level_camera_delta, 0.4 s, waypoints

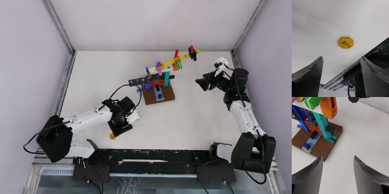R 273 754 536, -63 22 75, 77 6 63, 50. L -170 923 325, 1 100 7, 47 6 -88, 61. Camera 990, -1 87 49, 100 1 0

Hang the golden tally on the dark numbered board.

R492440479501512507501 L487504485493501501499
